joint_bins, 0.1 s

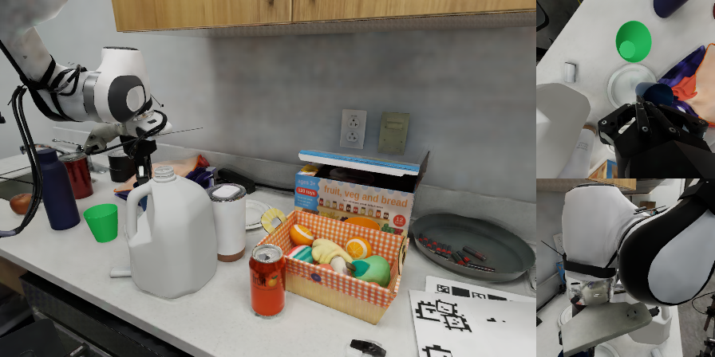R joints 23 20 17 -121 -3 150 71, 470 401 118, 8 15 -99, 47 87 17, 3. Camera 178 -348 448, 64 67 -38, 72 -70 -1

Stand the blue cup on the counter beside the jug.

128 127 128 126 128 129 128 0
